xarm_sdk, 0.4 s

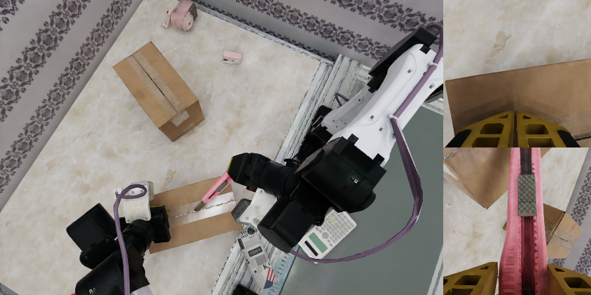R 175 -62 255, 67 2 -74, 73 16 67, 34. L 304 107 177, 11 -42 -90, -81 -57 17, 0. Camera 171 6 767, 11 -17 -98, -89 -46 -2
right.set_servo_cartesian([174.6, -61.6, 255.2, 138.1, 5.4, 97.8])
right.set_gripper_position(312)
left.set_servo_cartesian([303.6, 107.0, 176.7, 169.6, -23.7, -50.8])
left.set_gripper_position(0)

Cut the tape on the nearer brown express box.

right.set_servo_cartesian([181.6, -64.6, 254.9, 142.0, -2.0, 98.5])
right.set_gripper_position(0)
left.set_servo_cartesian([308.9, 109.9, 155.2, 170.4, -20.5, -50.5])
